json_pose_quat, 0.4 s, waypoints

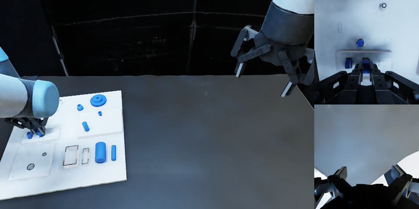R 337 -255 314, 0 1 -100, -67 -74 -1, 85. L 447 344 47, 0 0 -100, 11 -99 0, 11. Camera 22 -30 597, 68 -2 -73, -5 -100 -1
{"right": {"position": [0.337, -0.255, 0.314], "rotation": [0.005, -0.934, 0.358, 0.000], "gripper": 0.085}, "left": {"position": [0.447, 0.344, 0.047], "rotation": [0.002, 0.998, 0.056, 0.000], "gripper": 0.011}}

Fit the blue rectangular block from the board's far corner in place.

{"left": {"position": [0.447, 0.344, 0.039], "rotation": [0.001, 0.998, 0.056, -0.001], "gripper": 0.000}}
